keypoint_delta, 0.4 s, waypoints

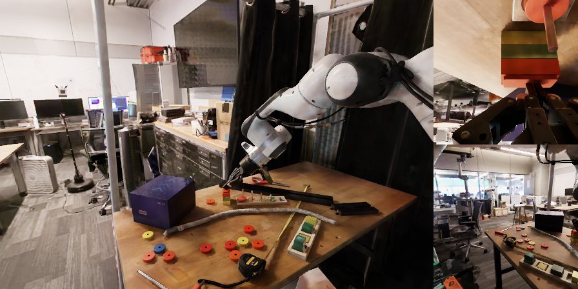R 31 412 863, -70 71 2, -4 0 -100, 0. Camera 487, -1 25 97, 100 3 0

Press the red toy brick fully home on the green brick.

R501491501502500540499500460
